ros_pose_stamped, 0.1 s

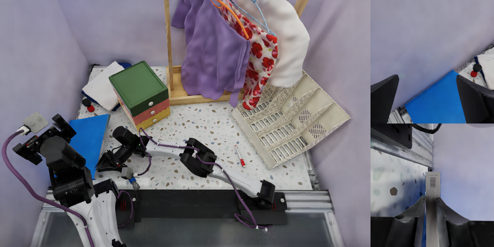R 111 374 65, -73 66 -18, 1 28 96, 18. L 133 454 360, 60 80 -3, 80 -60 -3, 87. Camera -167 11 968, 49 0 -87, 0 -100 0
right_pose: {position: {x: 0.1114, y: 0.3741, z: 0.0653}, orientation: {x: 0.233, y: -0.733, z: -0.553, w: 0.320}}
right_gripper: {position: 0.0182}
left_pose: {position: {x: 0.1328, y: 0.4541, z: 0.3604}, orientation: {x: -0.647, y: -0.311, z: -0.619, w: 0.319}}
left_gripper: {position: 0.0868}

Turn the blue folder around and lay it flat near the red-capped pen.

right_pose: {position: {x: 0.1116, y: 0.3743, z: 0.0656}, orientation: {x: 0.234, y: -0.733, z: -0.554, w: 0.320}}
right_gripper: {position: 0.0000}
left_pose: {position: {x: 0.1426, y: 0.4522, z: 0.3594}, orientation: {x: -0.651, y: -0.304, z: -0.626, w: 0.304}}
